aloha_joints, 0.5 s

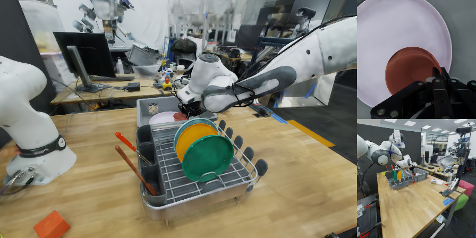R joints 8 68 28 -59 -46 140 -111, 784 348 90, 37 6 -93, -37 -91 -20, 5. Camera 180 578 496, 80 -24 -54, -28 -96 2
[0.147, 1.184, 0.493, -1.033, -0.803, 2.436, -1.931, 0.06]

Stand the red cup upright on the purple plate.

[0.177, 1.234, 0.484, -0.953, -0.814, 2.435, -1.922, 0.00]
